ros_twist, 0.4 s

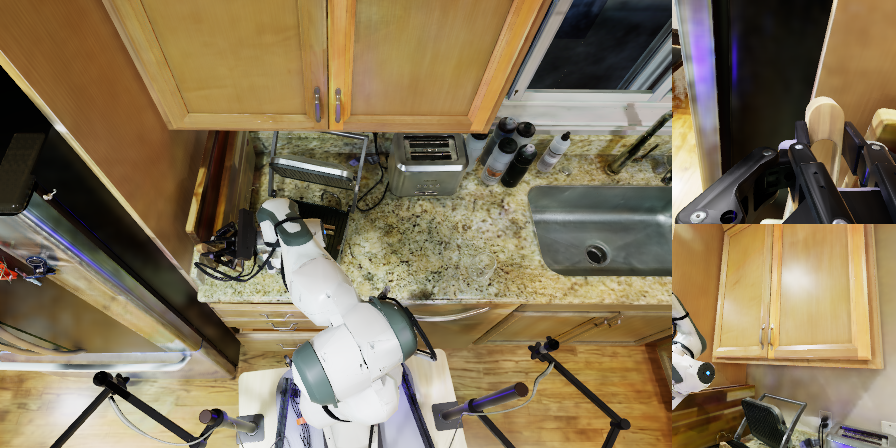R 413 348 341, 11 95 -29, 99 -9 10, 25. Camera -130 57 1438, 46 -6 -88, -13 -99 0

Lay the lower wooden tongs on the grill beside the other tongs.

twist: {linear: {x: 0.044, y: -0.175, z: -0.129}, angular: {x: -0.99, y: 0.21, z: -0.23}}
gripper: {position: 0.000}
